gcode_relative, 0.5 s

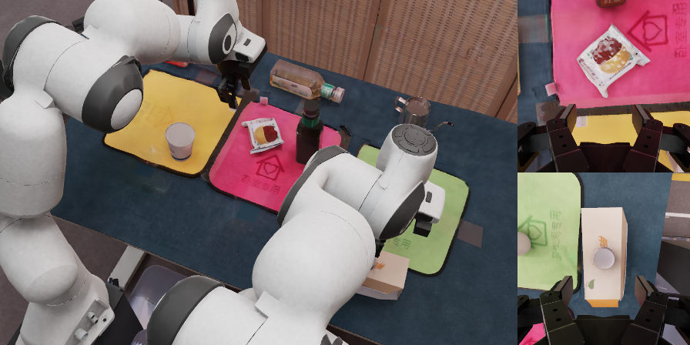R 313 -313 204, 0 0 -100, -100 -6 0, 65. L 595 113 135, 1 -17 -99, -100 6 -2, 60. Camera -244 -294 1226, 50 21 -84, 39 -92 0

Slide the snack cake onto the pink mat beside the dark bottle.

T1 G91 G1 X0.8 Y-0.1 Z-0.3 A0.1 B0.1 C0.2 S64.6
T2 G91 G1 X-0.1 Y0.1 Z7.1
